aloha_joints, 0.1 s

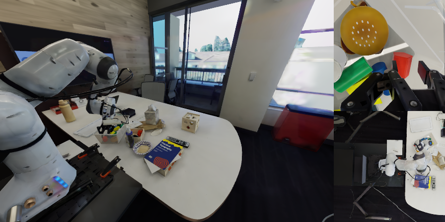R joints -4 56 32 -118 -29 149 -29, 376 304 56, -33 9 -94, -91 25 34, 39. Camera -6 -540 655, 78 45 -44, 49 -87 -1
[-0.070, 0.979, 0.551, -2.062, -0.501, 2.596, -0.506, 0.45]

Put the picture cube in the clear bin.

[-0.120, 0.880, 0.614, -2.115, -0.451, 2.544, -0.522, 0.45]
